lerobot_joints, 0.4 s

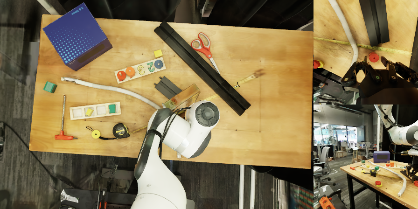R joints -2 28 -17 -114 12 140 114, 578 -189 25, 0 0 -100, 64 -77 0, 53. Camera 547 -51 1023, 6 1 -100, 12 -99 0
{"j1.pos": -1.8, "j2.pos": 28.4, "j3.pos": -16.7, "j4.pos": -114.1, "j5.pos": 11.8, "j6.pos": 140.3, "j7.pos": 113.9, "grip.pos": 64}

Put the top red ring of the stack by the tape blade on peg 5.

{"j1.pos": -2.0, "j2.pos": 28.3, "j3.pos": -16.5, "j4.pos": -114.1, "j5.pos": 11.8, "j6.pos": 140.3, "j7.pos": 113.9, "grip.pos": 11}
